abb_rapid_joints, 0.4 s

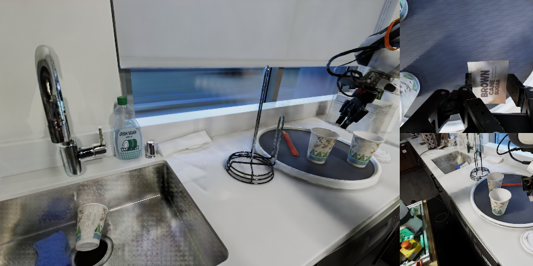R joints -9 28 -27 -92 33 116 76, 618 -299 120, 18 22 -96, 82 -57 2, 44. Camera 146 547 392, 84 -36 -41, -37 -93 5
MoveAbsJ [-8.7,27.9,-27.1,-92.3,32.7,116.1,76.4], vmax, fine, tool0;
g_MoveTo 43.6;

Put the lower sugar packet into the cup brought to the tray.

MoveAbsJ [-10.6,10.7,-26.9,-112.2,47.5,120.3,75.7], vmax, fine, tool0;
g_MoveTo 3.9;
